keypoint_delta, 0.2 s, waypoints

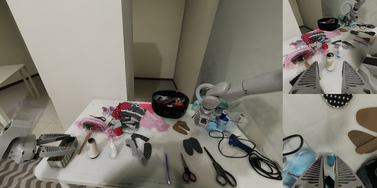R 432 594 617, 21 90 37, -88 1 48, 37. L -318 445 332, 63 57 52, 64 0 -77, 79. Base. Camera 616, 1 49 87, 100 -1 0

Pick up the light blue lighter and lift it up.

R500503501505499497497499501 L500500500503500496497500503 B500500500
